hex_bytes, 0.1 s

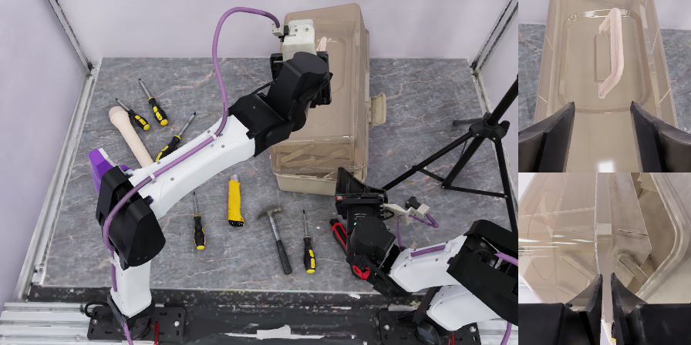R 162 800 451, 14 1 99, 26 97 -5, 10. L 80 655 587, 22 32 92, 96 -21 -16, 51. Camera 962, -2 87 50, 100 3 0

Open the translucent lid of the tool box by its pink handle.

800800800800800800FFF7FF80180C8008008006D1
